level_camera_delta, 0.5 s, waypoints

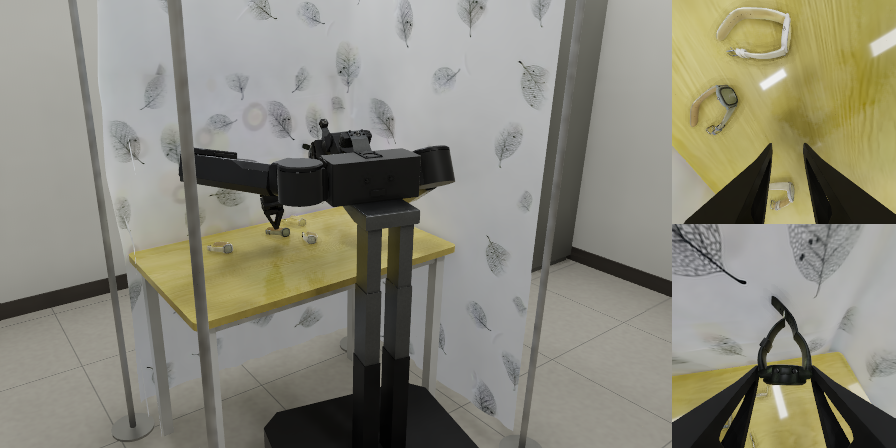R -61 516 2178, -39 48 79, 90 1 44, 57. L -212 708 1937, 12 99 3, 26 0 -97, 35. Base. Camera 794, 0 34 94, 100 0 0

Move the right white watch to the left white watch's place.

R500500500500500500480 L616509532503523487501 B500500501
